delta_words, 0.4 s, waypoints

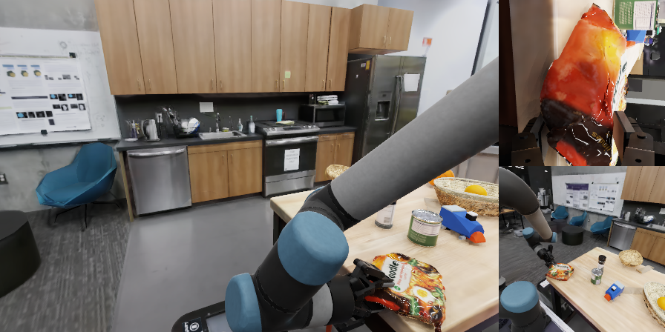R 239 374 363, 88 31 35, 29 -95 12, 45. Camera 399, -1 30 95, 100 2 0

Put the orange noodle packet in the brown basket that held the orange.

R right 1 up 1 tipaway 0 close 45
